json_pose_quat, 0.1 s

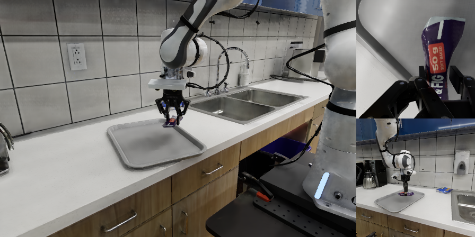R 555 74 80, -3 1 -100, 84 54 -2, 39. Camera -122 649 397, 71 -63 -32, -67 -75 0
{"arm": {"position": [0.555, 0.074, 0.080], "rotation": [0.016, -0.478, -0.878, 0.000], "gripper": 0.039}}

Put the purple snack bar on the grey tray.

{"arm": {"position": [0.540, 0.116, 0.079], "rotation": [0.004, -0.490, -0.872, -0.001], "gripper": 0.000}}
